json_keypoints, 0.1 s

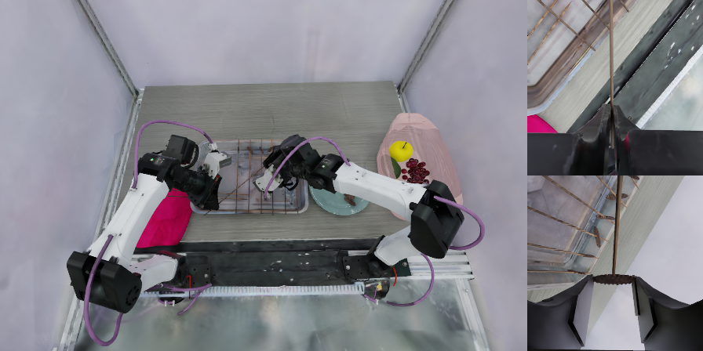R 322 -24 171, 54 51 -67, 48 47 74, 42. L 171 168 172, 6 -58 -81, -70 -60 38, 2. Camera -154 37 941, 47 -1 -88, -5 -100 -1
{"right": {"points": [257.8, -85.0, 251.5, 307.4, -38.6, 147.8, 337.4, -9.6, 193.7]}, "left": {"points": [163.7, 237.6, 269.8, 163.4, 161.4, 176.5, 178.6, 174.3, 168.3]}}

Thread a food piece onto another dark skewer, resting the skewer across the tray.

{"right": {"points": [250.9, -77.8, 251.4, 302.0, -31.9, 148.5, 331.4, -4.1, 193.1]}, "left": {"points": [163.7, 237.6, 269.8, 163.7, 161.9, 176.2, 177.8, 173.9, 168.6]}}
